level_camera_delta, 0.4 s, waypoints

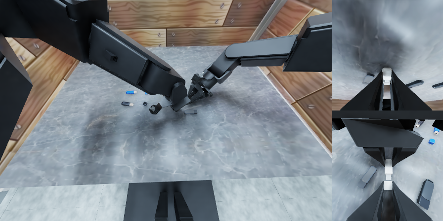R 102 353 253, -64 67 -38, -51 0 86, 18. L 50 354 224, 22 97 12, -51 1 86, 18. Base. Camera 367, -1 87 49, 100 1 0

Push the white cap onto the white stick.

R494501498500500500482 L501500501500499499482 B500500501
